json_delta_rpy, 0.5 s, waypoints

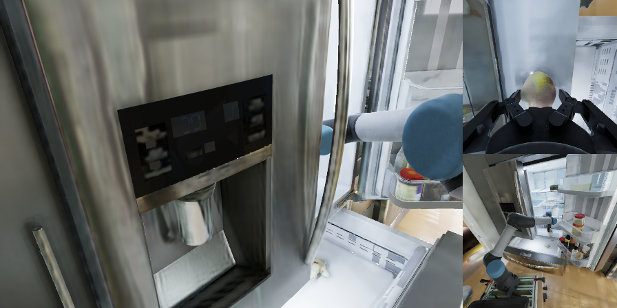R 788 -194 42, 0 0 -100, -100 0 0, 85. Camera 276 540 617, 66 -61 -43, -69 -72 -5

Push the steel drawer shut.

{"arm": {"position": {"x": -0.5, "y": 0.1, "z": 36.8}, "rotation": {"roll": -0.1, "pitch": -0.1, "yaw": 0.1}}}
